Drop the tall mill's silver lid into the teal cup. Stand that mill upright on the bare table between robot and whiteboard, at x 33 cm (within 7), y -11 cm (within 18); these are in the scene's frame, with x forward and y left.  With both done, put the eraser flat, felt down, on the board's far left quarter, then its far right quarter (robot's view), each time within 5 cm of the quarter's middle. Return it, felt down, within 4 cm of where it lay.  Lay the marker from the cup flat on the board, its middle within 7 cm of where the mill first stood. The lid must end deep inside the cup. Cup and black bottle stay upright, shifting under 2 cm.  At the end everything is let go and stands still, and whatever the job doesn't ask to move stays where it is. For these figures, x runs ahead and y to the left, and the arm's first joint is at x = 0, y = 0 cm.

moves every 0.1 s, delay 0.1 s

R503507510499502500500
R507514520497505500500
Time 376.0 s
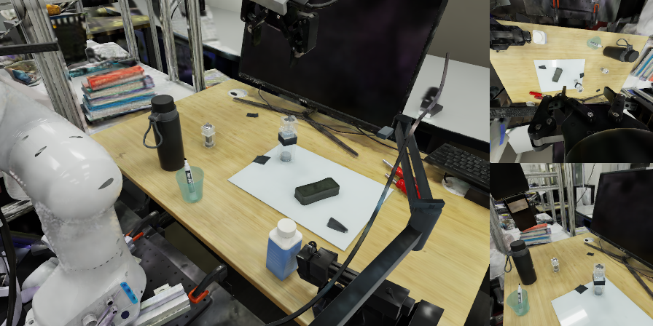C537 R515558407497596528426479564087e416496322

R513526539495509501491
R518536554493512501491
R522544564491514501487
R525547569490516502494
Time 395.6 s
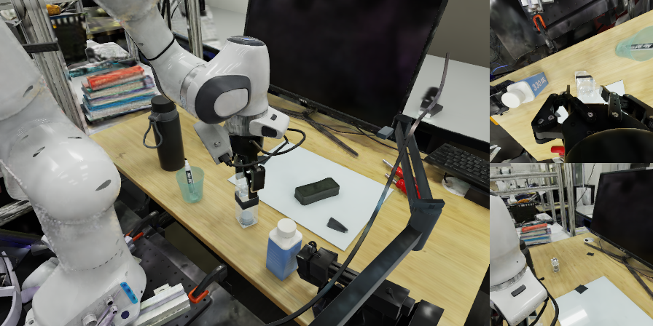C537 R502635398499600500460500592075e434491344

R515456506500500499508
R527444512
R546455522
R560472529
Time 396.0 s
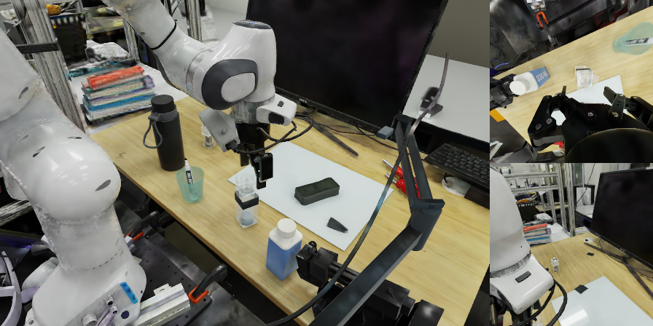C537 R507627401501600500460500591087e432491343

R568498532
R571520537498501504500
R571536540497501505500
R572545544498500504500
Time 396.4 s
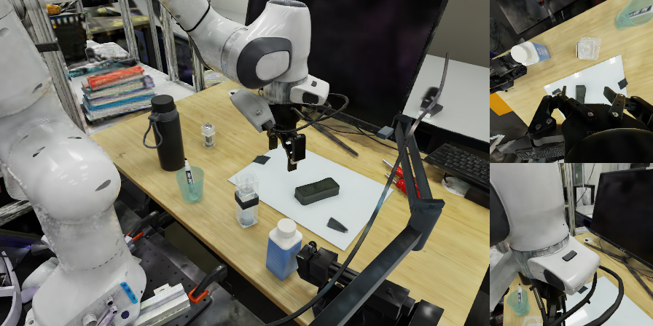C537 R526622408503600502460500592087e441492351

R570552545498500503500
R567556544
R552559536
R538562528
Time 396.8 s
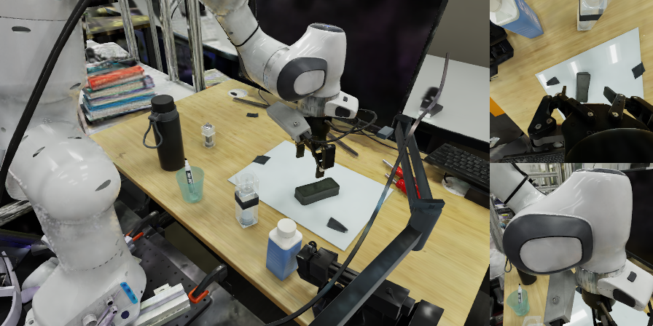C537 R544637417501600499460501592087e460501370

R521552520
R510540516
R504521515
R501505514503500501500
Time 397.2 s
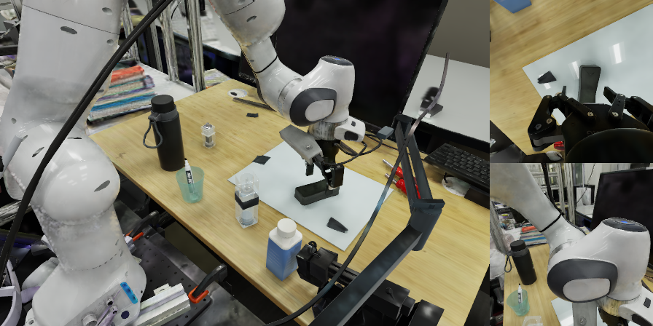C537 R552654420501600497460503591087e472511381

R499495514504500501500
R498492513504501501500
R497492512503501501500
R496493511503501501500
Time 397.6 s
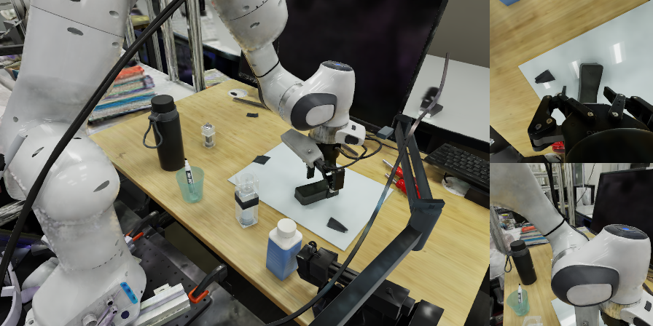C537 R553656421501600497459503591087e473513383

R496493510503501501500
R496494506
R497495502
R497496499
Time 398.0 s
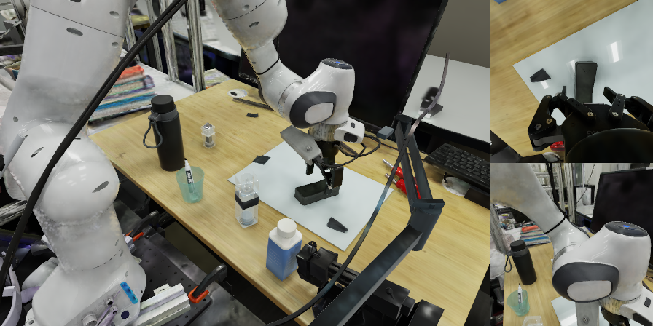C537 R552655424501600500460500592087e473513382

R497498498
R496499497
R495500497
R496501498
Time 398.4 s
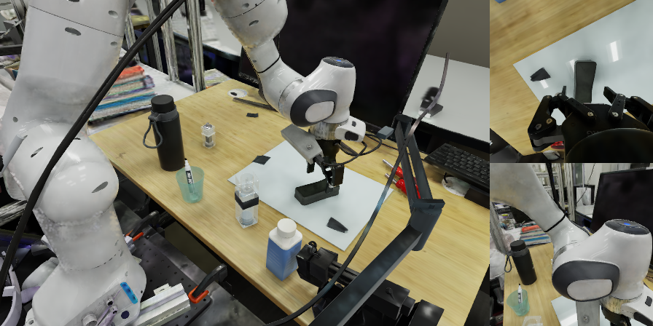C537 R553654424501600501460500592087e473512382

R497500498
hold
hold
hold
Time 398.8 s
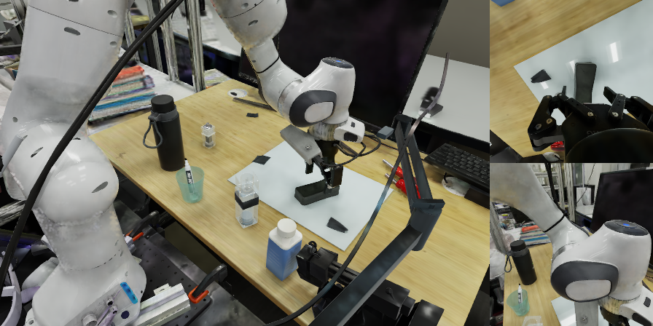C537 R552654423500600500460500592087e473512382

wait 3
R501511502
R501522504
R502528504
R504532504
R507527503
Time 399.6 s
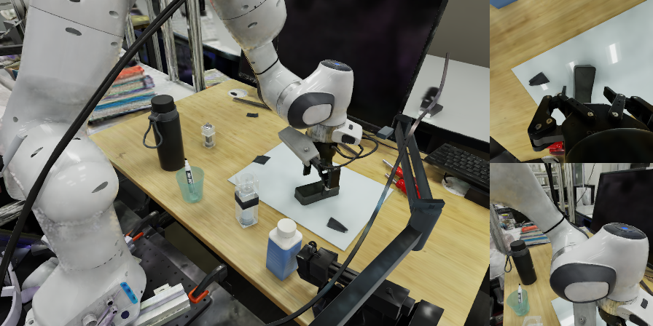C537 R550656423499600500460499592087e473513382

R510520504
R511513504500500498460
R512509505500500498460
R512508506501500498460
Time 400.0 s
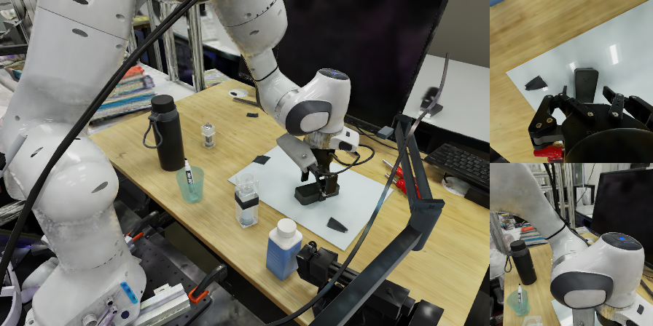C537 R549660423498600499460500592080e475515384

R511508505500500498460
R510508504500500498460
R507508503500500499460
R505505502500500499460
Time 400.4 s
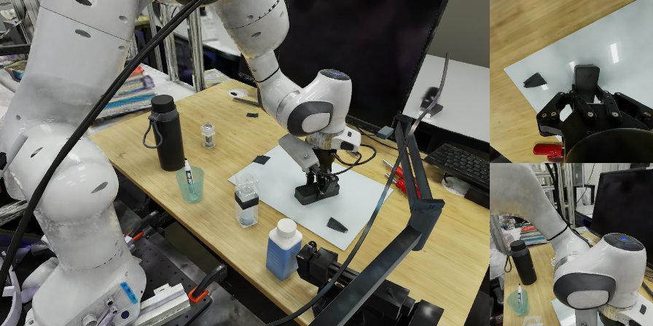C537 R551661424499600500460500592048e476516384

R503505501500500500460
R501505500500500500460
R500504499
R500504499
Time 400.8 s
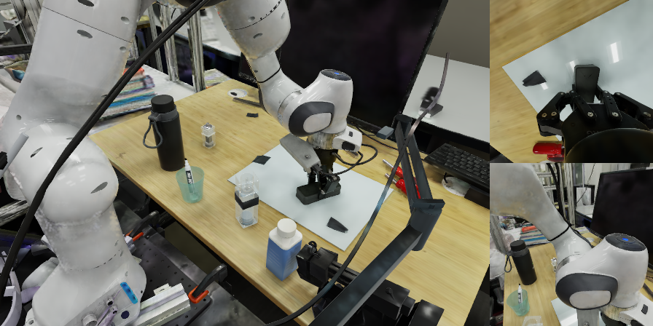C537 R552661425500600500460500592048e476516385

R500504499
R500504499
R500489500
R499474501
R493466524
R486460545
R477465567
R471474580
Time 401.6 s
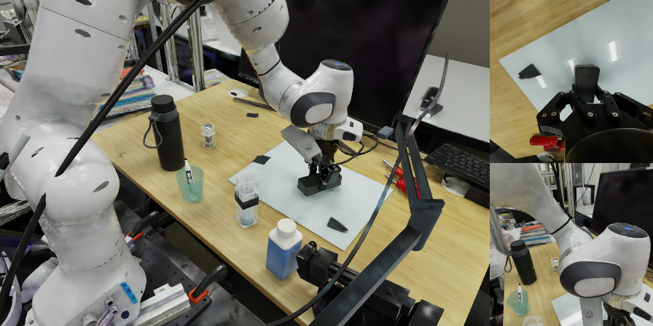C537 R553656432500600502459499591048e474516386

R471485583
R474494581497501501490
R484512560496502500490
R492527541496502500490
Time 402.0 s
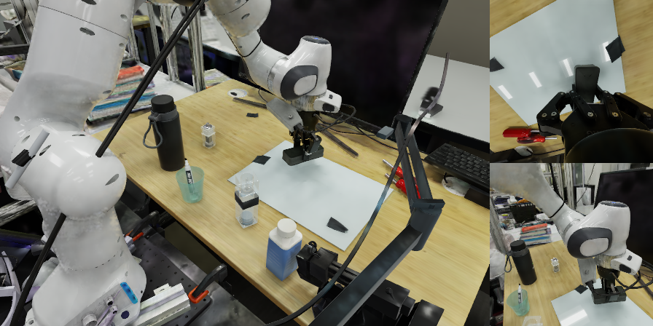C537 R543651459500600504459496591048e470518393

R499530518495502500490
R503526505495502500490
R504518500496502499490
R504511499497501499490
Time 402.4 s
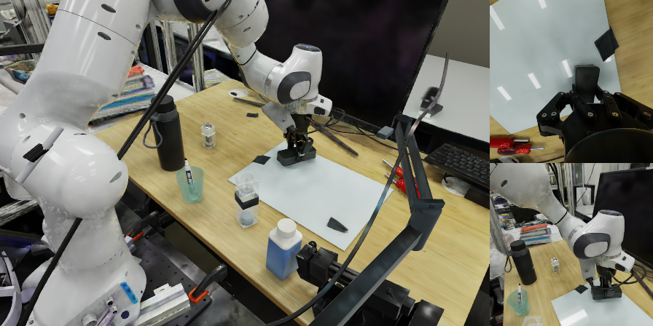C537 R541660466498600502459498591048e472525399

R503504499
R502503498
R501503497498501499530
R501503497498501499530
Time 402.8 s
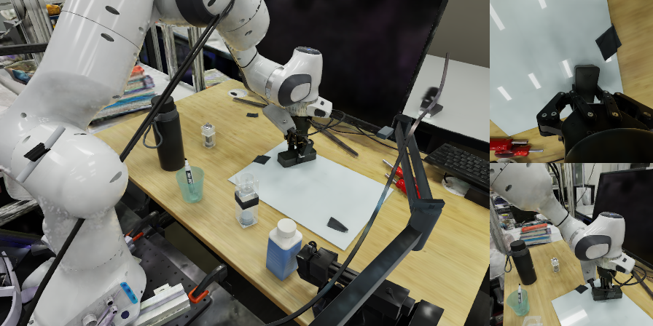C537 R542661467499600502459498591048e472527400

R501503497498501499530
R502501498498501499523
R502498499498501498515
R502496499499501498506
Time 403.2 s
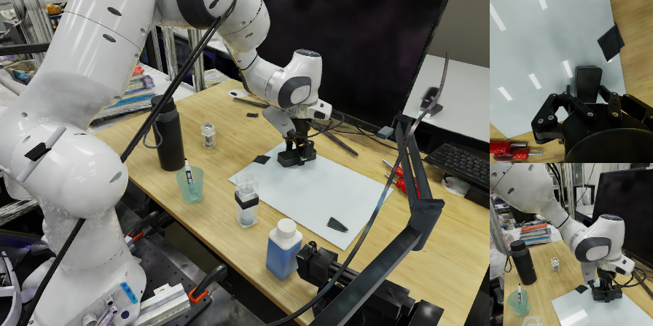C537 R542663466499600500459499591075e473528400

R500495499
R499496499
R498496498
R498496499
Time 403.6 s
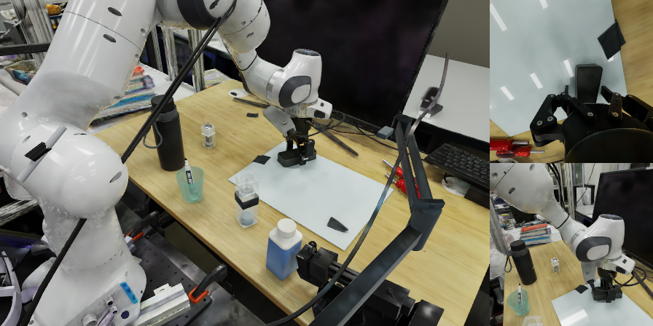C537 R543663466500600500460500592078e473528401

R498497499
R498497498
R498497498
R498498498
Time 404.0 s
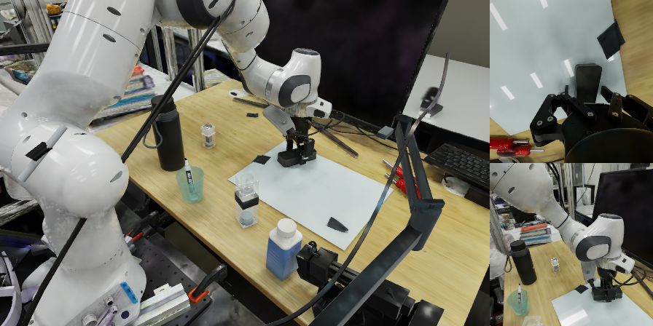C537 R543662467500600500460500592078e472528401

R498499497
R497500497
R497500497
R498500499
